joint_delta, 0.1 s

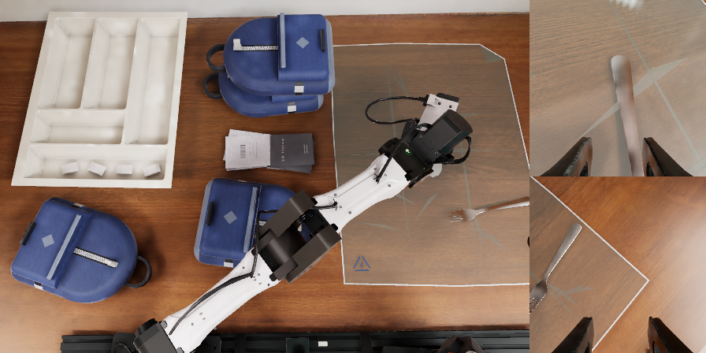R joints -46 60 58 -57 0 0, 184 -434 213, 35 -36 -87, -72 -70 0, 35. L joints -52 163 144 -21 -14 -27, 475 -275 33, 64 -43 -64, -38 -90 22, 32. Camera 59 55 896, 32 3 -95, 5 -100 -2

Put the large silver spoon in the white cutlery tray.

R500500500500500500499 L500546550490498504501
